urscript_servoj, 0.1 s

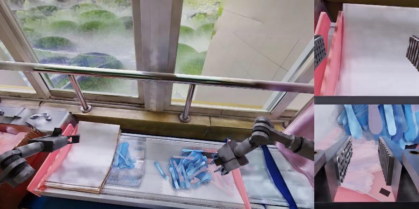R joints -71 59 53 -113 44 80 -50, 391 -289 84, 14 13 -98, 92 34 17, 29. L joints 94 90 -74 -112 12 60 -38, 481 439 161, 72 0 -69, 0 -100 -1, 81. Torso joints 205. Base. Camera 58 4 808, 72 1 -69, 4 -100 3
servoj([-1.2471, 1.0323, 0.9291, -1.9807, 0.7671, 1.3999, -0.8779]) # right
rq_move(162) # right
servoj([1.6396, 1.5775, -1.2951, -1.9475, 0.2058, 1.0465, -0.6611]) # left
rq_move(0) # left
set_torso([0.205])
set_base([0.000, 0.000, 0.0000])

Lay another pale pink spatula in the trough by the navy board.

servoj([-1.2376, 1.0578, 0.9096, -1.9922, 0.7383, 1.4134, -0.8733]) # right
rq_move(161) # right
set_base([0.000, 0.000, -0.0003])
